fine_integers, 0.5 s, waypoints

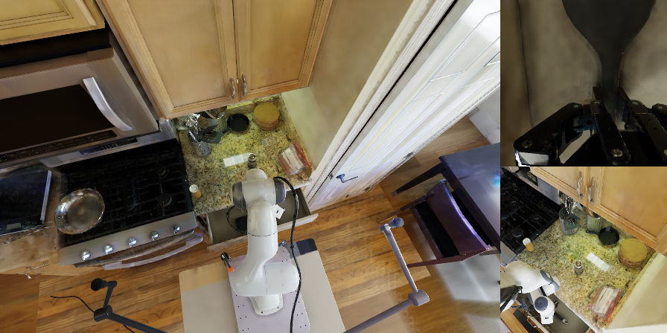R 358 -144 -153, 0 1 -100, 100 4 0, 21. Camera 4 59 1400, 42 -11 -90, -25 -97 0
35771,-14426,-15259,-21758,-22618,-67,2051

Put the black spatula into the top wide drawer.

35812,-14515,-15258,-21781,-22621,-71,3997
